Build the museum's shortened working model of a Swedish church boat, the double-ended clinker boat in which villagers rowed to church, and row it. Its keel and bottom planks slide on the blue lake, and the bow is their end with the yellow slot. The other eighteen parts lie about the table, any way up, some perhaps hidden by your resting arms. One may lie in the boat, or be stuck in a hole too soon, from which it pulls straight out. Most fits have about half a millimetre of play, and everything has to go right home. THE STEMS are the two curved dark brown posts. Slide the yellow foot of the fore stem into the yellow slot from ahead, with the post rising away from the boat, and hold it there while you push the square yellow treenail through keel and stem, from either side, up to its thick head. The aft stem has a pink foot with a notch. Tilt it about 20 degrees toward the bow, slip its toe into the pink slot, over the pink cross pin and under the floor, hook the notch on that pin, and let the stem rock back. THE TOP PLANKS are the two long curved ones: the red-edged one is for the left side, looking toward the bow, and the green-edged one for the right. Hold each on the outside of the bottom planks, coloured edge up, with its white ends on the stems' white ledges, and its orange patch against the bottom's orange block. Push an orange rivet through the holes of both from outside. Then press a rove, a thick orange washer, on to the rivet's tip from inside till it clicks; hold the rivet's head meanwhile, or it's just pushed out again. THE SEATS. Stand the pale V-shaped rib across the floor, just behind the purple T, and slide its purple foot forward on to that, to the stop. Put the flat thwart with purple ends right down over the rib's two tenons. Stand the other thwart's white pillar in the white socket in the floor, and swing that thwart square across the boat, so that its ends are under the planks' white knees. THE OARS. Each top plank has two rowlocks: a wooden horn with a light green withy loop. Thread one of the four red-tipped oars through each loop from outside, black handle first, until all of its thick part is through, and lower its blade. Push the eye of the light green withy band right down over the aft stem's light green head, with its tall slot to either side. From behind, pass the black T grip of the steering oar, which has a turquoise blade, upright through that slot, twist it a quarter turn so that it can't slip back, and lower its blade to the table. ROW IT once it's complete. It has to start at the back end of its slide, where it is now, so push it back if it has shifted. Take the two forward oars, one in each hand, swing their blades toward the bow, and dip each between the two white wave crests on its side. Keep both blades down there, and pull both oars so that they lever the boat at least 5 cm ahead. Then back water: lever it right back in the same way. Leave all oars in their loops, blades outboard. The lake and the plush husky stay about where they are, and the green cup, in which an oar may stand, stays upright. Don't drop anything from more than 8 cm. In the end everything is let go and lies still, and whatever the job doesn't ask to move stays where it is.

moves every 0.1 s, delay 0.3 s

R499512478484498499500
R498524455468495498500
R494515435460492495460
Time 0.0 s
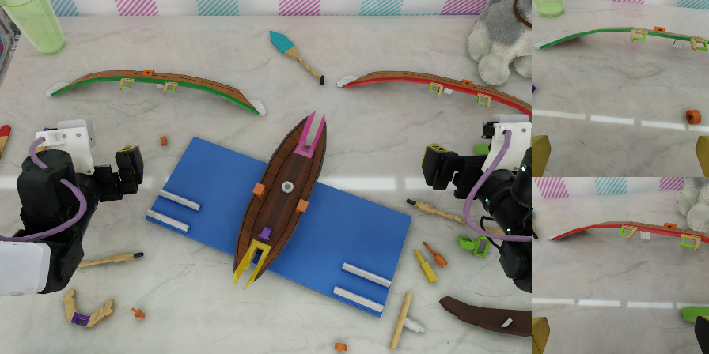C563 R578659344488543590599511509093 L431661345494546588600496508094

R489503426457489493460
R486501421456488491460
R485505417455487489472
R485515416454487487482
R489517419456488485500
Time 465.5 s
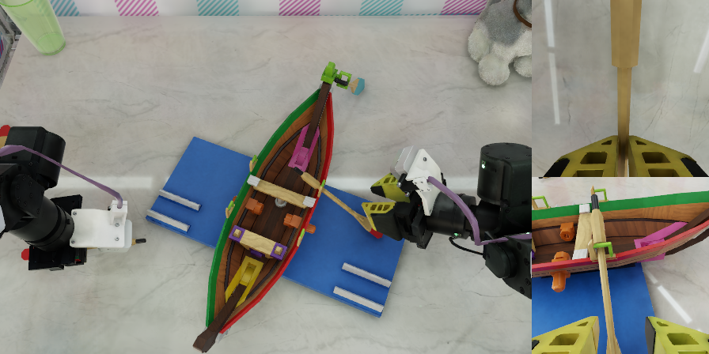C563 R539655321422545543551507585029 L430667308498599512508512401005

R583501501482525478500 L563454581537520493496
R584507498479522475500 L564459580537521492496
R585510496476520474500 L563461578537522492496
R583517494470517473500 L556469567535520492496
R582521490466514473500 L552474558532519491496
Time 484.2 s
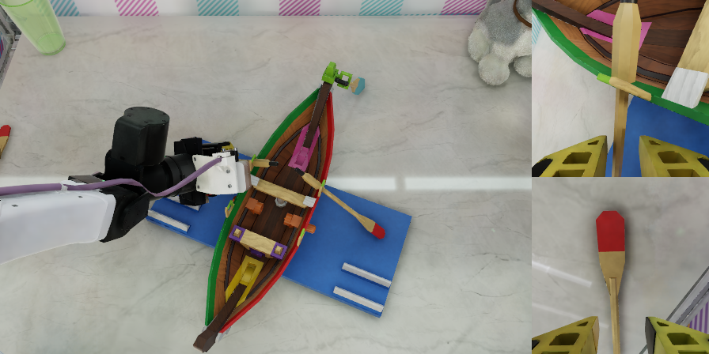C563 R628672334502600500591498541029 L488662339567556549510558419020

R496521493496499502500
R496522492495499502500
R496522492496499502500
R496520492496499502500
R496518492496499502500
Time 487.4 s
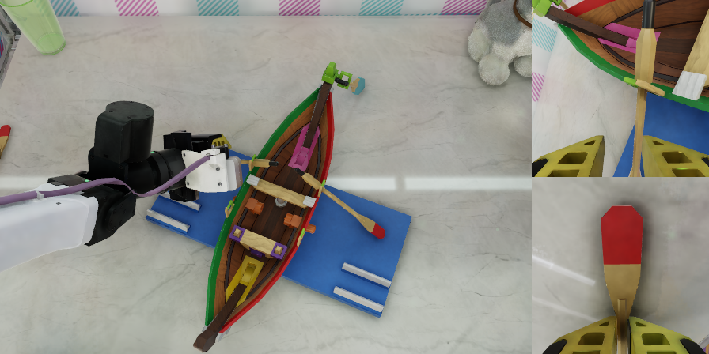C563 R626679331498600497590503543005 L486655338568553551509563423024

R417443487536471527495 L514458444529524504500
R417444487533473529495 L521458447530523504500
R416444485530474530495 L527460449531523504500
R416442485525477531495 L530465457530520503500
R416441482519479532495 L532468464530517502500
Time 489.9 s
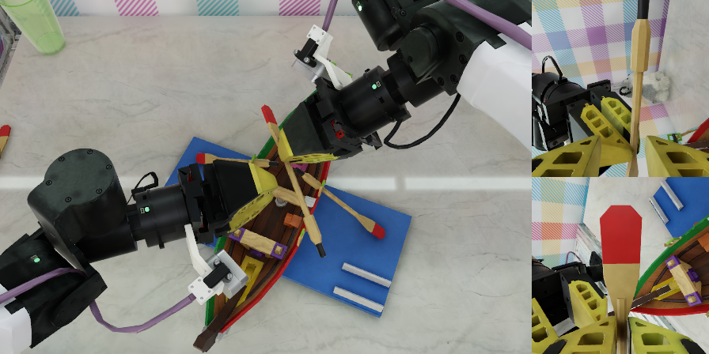C563 R505617315423561482555579528005 L502613303594511532486599507028

R498488499
R498488499
R498490500
R498494499
R499496499
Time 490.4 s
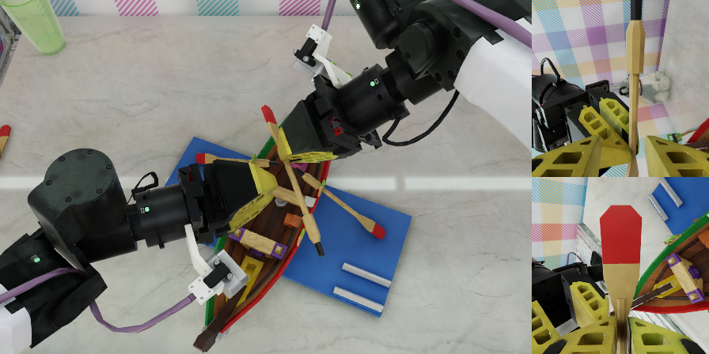C563 R505617315423561481556579525005 L503613304594511532486599507028

R500498499
hold
hold
hold
L506499504500499499500
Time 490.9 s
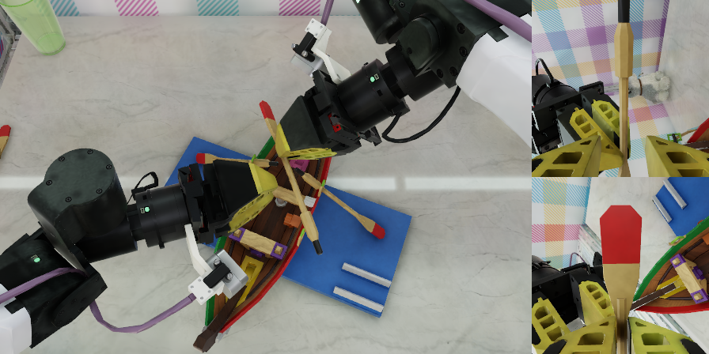C563 R504615315423561481556579525005 L503613304594511532486599507028

L511499507501498498500
L512498508501497498500
L510497508501497497500
L508494508501497497500
L507495507500498497500
L506496505
L506497504
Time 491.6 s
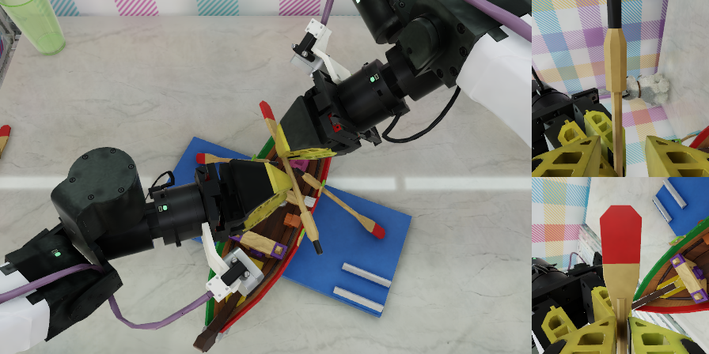C563 R504615315423561481556579525005 L507615305594512532486599507028

L506498503500499499500
L507499504
L504498504
L502498503
L500497502
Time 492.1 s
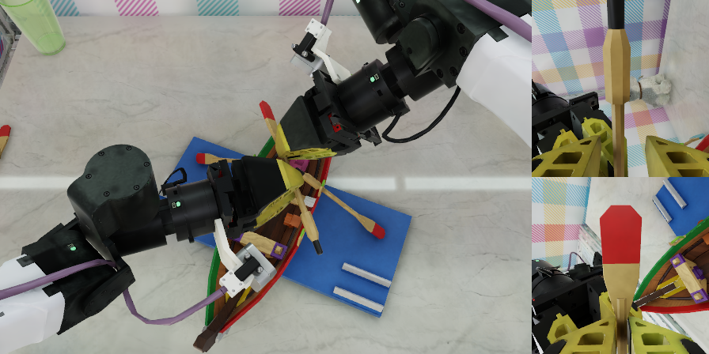C563 R504615315423561481556579525005 L510615306594511532486599507028

L500497502
L499497502
L499497502
L499498502
L499498501
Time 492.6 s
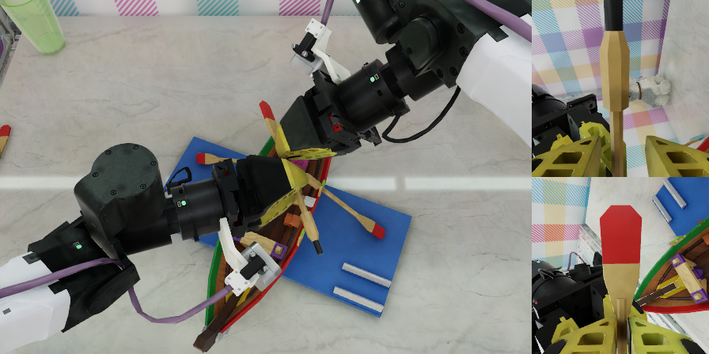C563 R504615315423561481556579525005 L511615306594512532486599507028

hold
hold
hold
L500500500499500500472
L500500500499500500472
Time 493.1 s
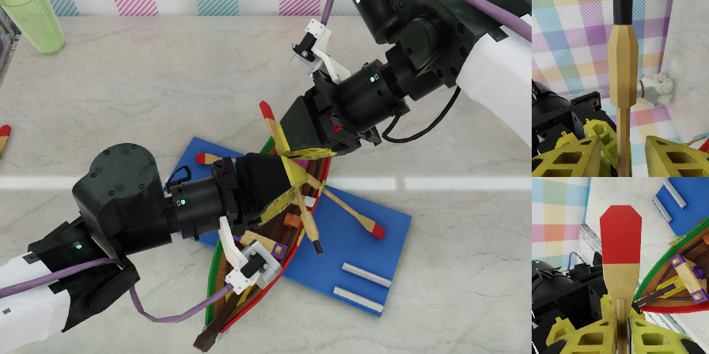C563 R504615315423561481556579525005 L511614306594510533487599507028

L500500500499500500490
hold
hold
hold
hold
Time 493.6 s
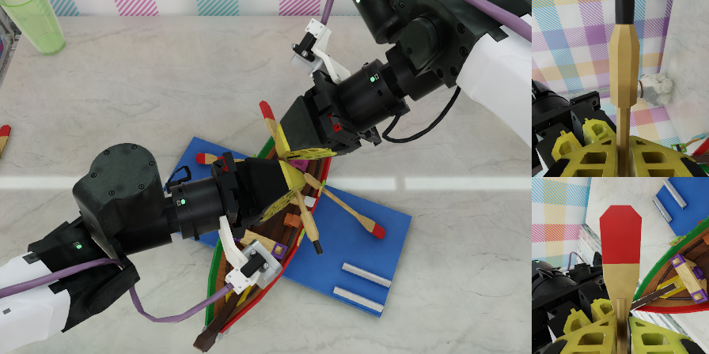C563 R504615315423561481556579525005 L511615306594510533487599506005

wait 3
R500499500500500500515
R500499500500500500515
R500499500500500500512
hold
L499502499
L499502500
R505496500 L499502500
R510494499499499500500 L500502499
R510494499 L500502499
R512493501 L500502499
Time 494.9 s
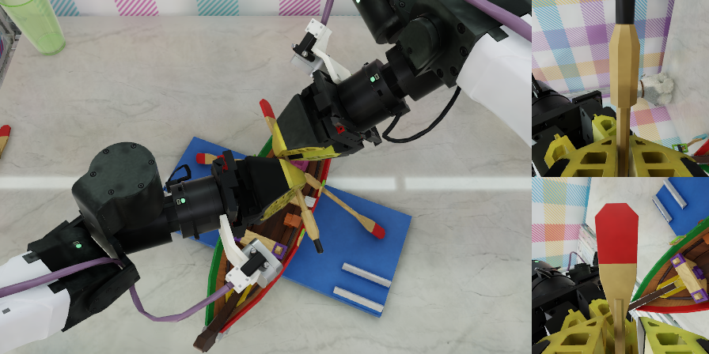C563 R504615315423561481556579525019 L511614306594510533487599506005

R513495503 L499502500
R512495505500500500500
R510496508
R506501506
R503505505
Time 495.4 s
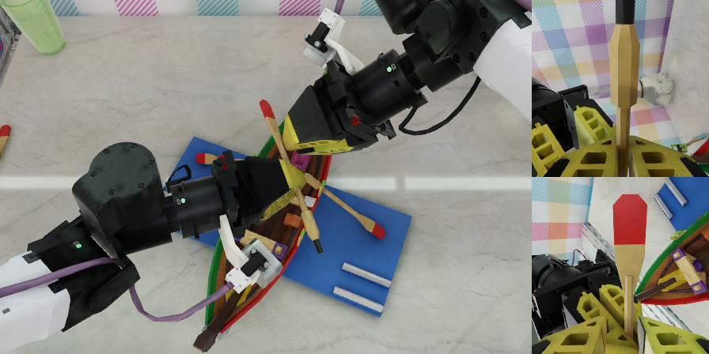C563 R508610315423560481556579525019 L511614306594510533487599506005

R501512504
R501513504
R500513505
R500513506
R500512506
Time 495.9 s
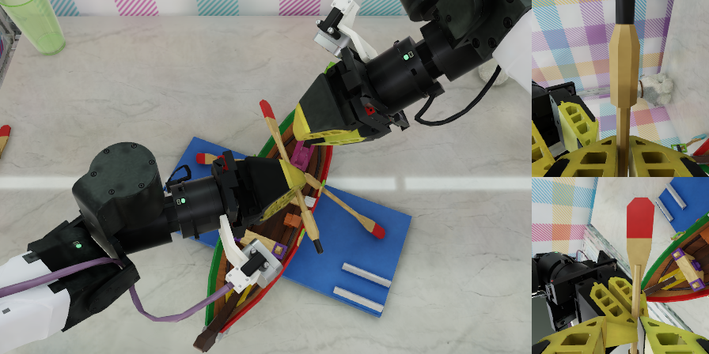C563 R510607315422560483555579526019 L511614306594510533487599506005

R500509504
R500504501
hold
hold
hold
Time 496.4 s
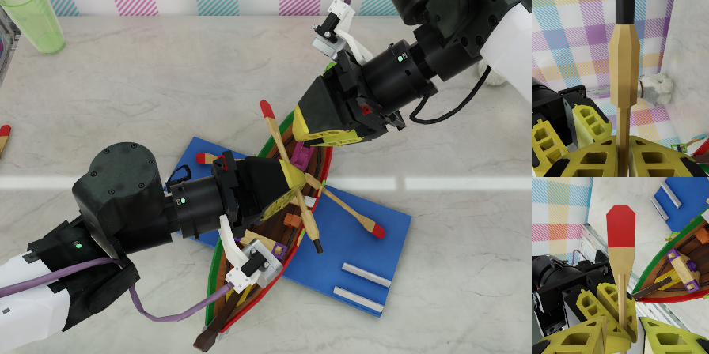C563 R510610317423561481556579525019 L511614306594510533487599506005

R509495497496505497500 L491507503492493507496
R517490495490510494500 L482513506483486513496
R532494492486517492500 L462512514478477516496
R542498489484523490500 L446505521477471515496
R550513481481528489500 L434514527477468515496
R554525474480531487500 L426526532477466515496
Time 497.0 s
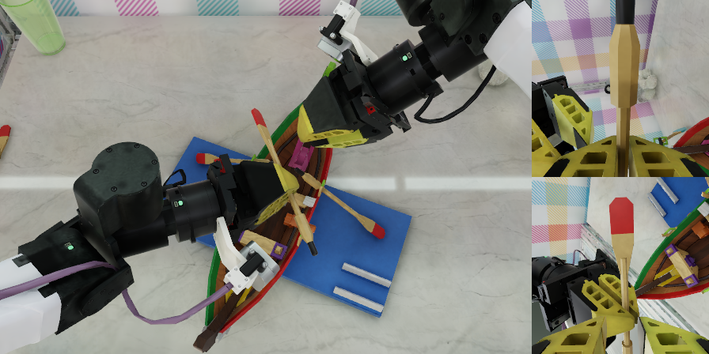C563 R512610317423561481558579518019 L508617307590521537479598496005

R546536475481530487500 L429540531478467514496
R536541482484529488500 L433545529481469513496
R520540489488523490500 L441548528485472510496
R510537493491519491500 L447555528486473509496
R502526496496513493500 L459566522486477508496
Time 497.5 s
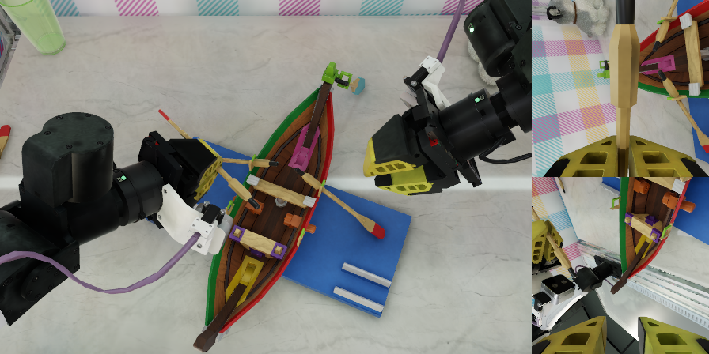C563 R531618306425565487565571475019 L484624319564547561470588464005

R498518497499508494500 L469568517489481507496
R498509499502505495500 L481555512493486504496
R499505501503503496500 L489542510497490502496
R502503501503502496500 L495527508499493500496
R502502501503502496500 L498519505499495500496
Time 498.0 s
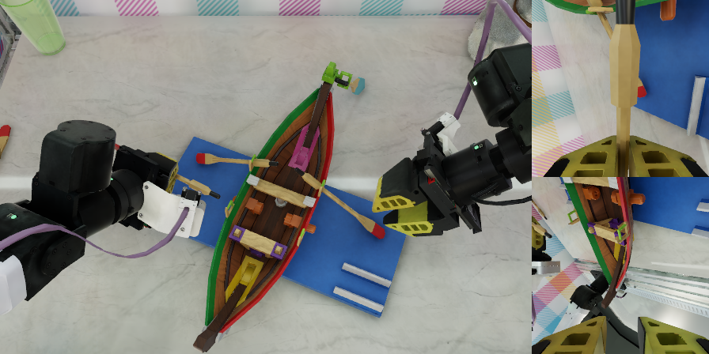C563 R533630302427567490563562453019 L466647326537567565472574439005

R502502500503502496500 L499510504500497499496
R502502500503502496500 L500505503
R502502500503501497500 L500504503
R502502500502501498500 L500504502
R501502500 L500504502
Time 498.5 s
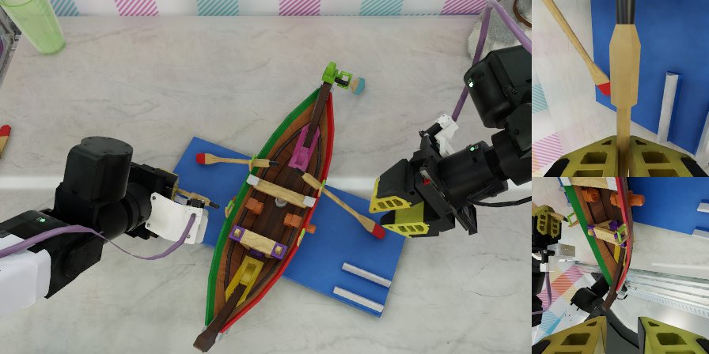C563 R533630302427568492563561452019 L464657327532571563473571434005

L500505501
L500504501
L500502501
hold
hold
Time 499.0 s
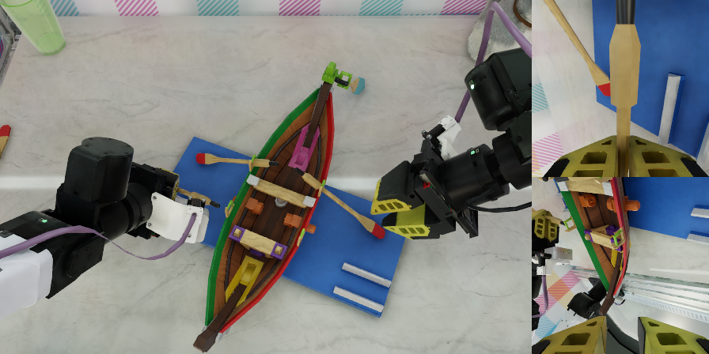C563 R534631302429570494564560453019 L464658327532570564474571434005

hold
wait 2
L501500499500499502496
L502499499501498503496
L504499498
L507498497500500501496
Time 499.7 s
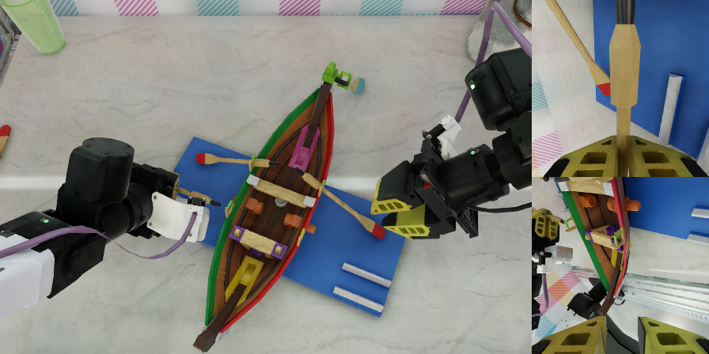C563 R534631302429570494564561453019 L464658328531570564475571434005

L508498497
L506498498
L504498498
L502498499
L502498499
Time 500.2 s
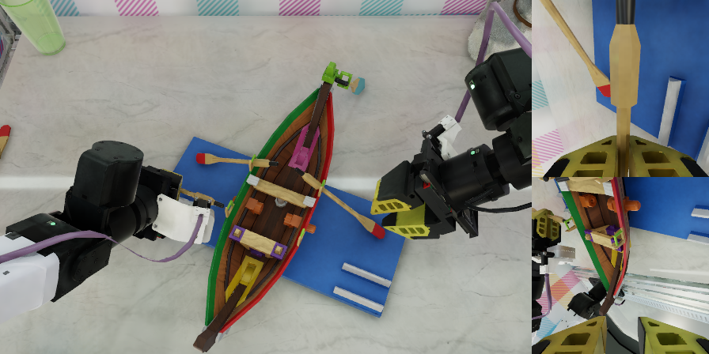C563 R534631302429570494564561453019 L466658327529570565475571435005

L502499499
L502498499
L502498500
L501498500
hold
L501498500
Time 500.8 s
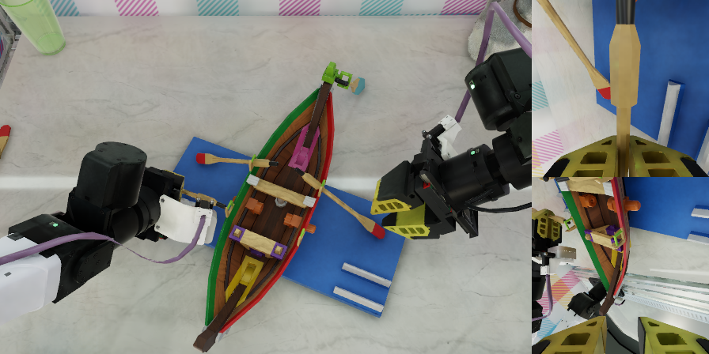C563 R534631302429570494564561453019 L466658327529570565475571435005

L501497501
L501497502
L501496502
L501497502
L500498502
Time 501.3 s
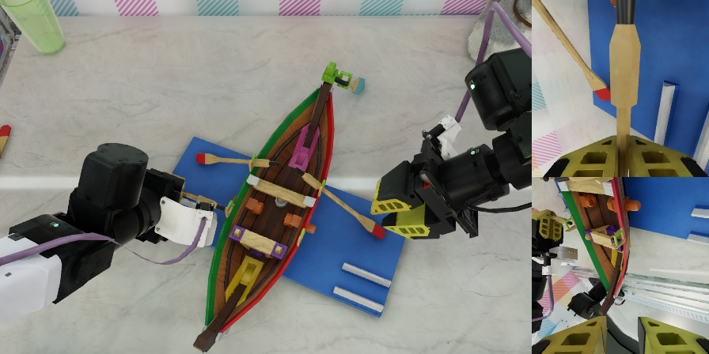C563 R534631302429570494564561453019 L466659326529571564474570434005

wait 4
L502499500
L504499499
L506499498
L508500497
L506500497
L503500499
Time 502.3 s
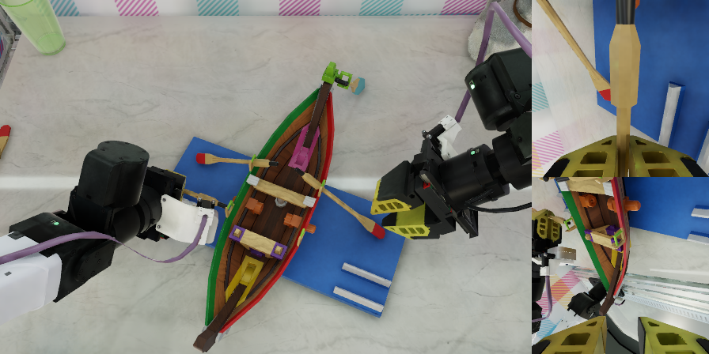C563 R534631302429570494564561453019 L467658327529570565474571434005

hold
hold
hold
L500502499
L500502499
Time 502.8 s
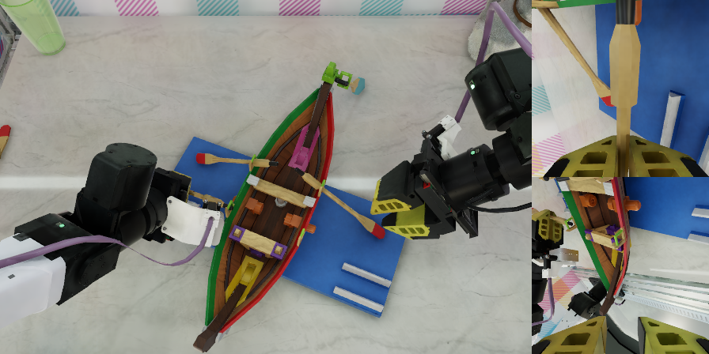C563 R533631301429570494564561453019 L469657326529570565474571435005

L500502499
L500502499
L500502499
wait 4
L503501498
L506500497500499500496
L509500495
L510500495
L509499496
L509499497
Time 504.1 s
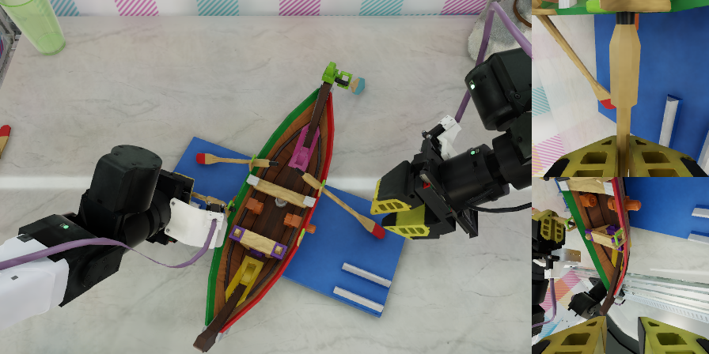C563 R533631301429570494564561453019 L471658325529570565474571435005

L511500496
L511500496
L510500496
L508500497
L506500497
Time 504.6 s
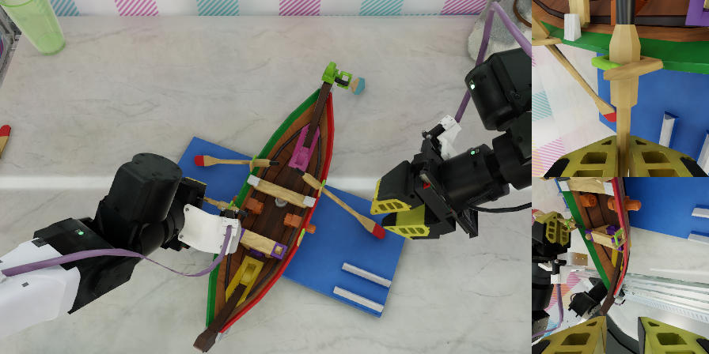C563 R533631301429570494564561453019 L475657323529570565474571435005

L505500498
L505500497
L506500497500500500496
L505500498
L502499500
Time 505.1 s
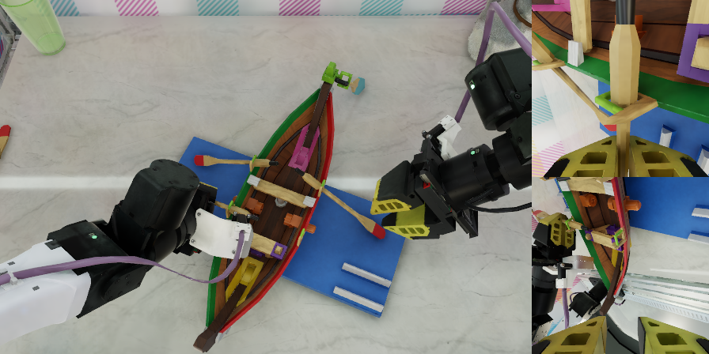C563 R533631301429570494564561453019 L479657321529570565474572435005

L500499502
L500498502
L500498502
L500498502
L500498502
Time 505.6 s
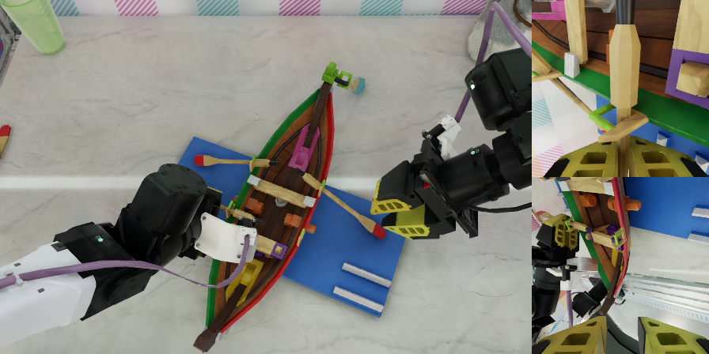C563 R533631301429570494564561453019 L480658320529570565474571435005

L500498502
L501498502
L501498501
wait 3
L507499499497506493496
L514498497494512485496
L516499497492515479496
L516499496491517476496
L515502492490519476496
L515503490490519475496
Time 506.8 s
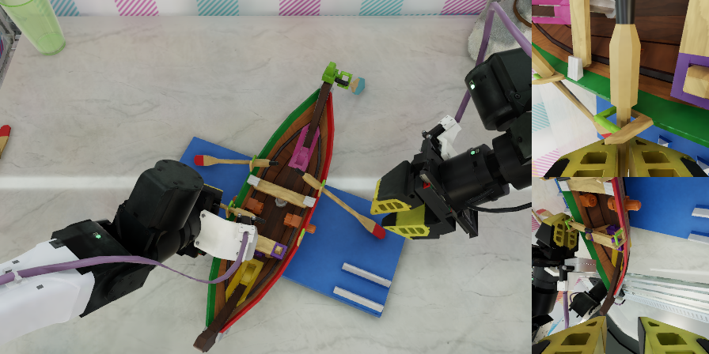C563 R533631301429570494564561453019 L481657321534570562477571433005

L514503490490519476496
L513502490490519476496
L512502490491517478496
L510502491492515480496
L507501493494511484496
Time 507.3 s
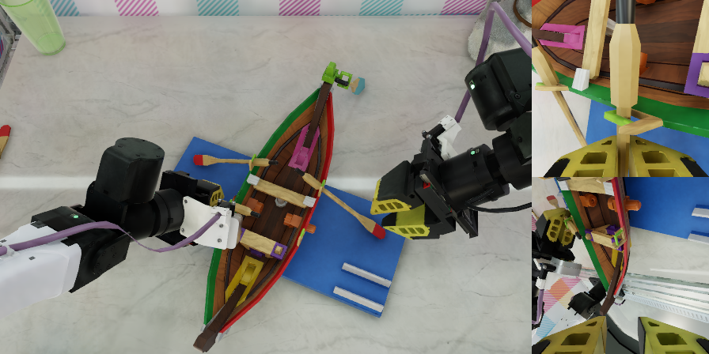C563 R533631301429570494564561453019 L483659322559567546486564425005

L504501495496508489496
L503500495498506492496
L503499495499505495496
L502499495499504496496
L502499495500504496496
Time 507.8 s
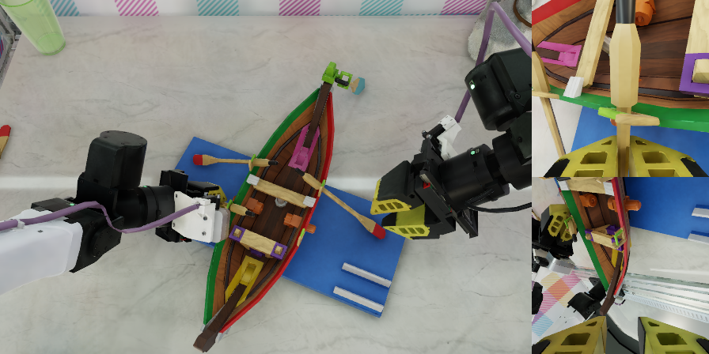C563 R533631301429570494564561453019 L483661321573560533489558419005

L502499496500504496496
L502499495500504496496
L502499495500504497496
L502500495500503498496
L501501496
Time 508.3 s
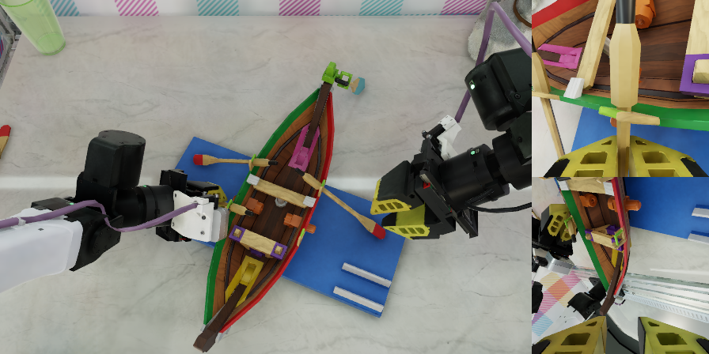C563 R533631301429570494564561453019 L484661321574559533490558419005

L500502497
L499503497
L499503497
L499503497
L499502498
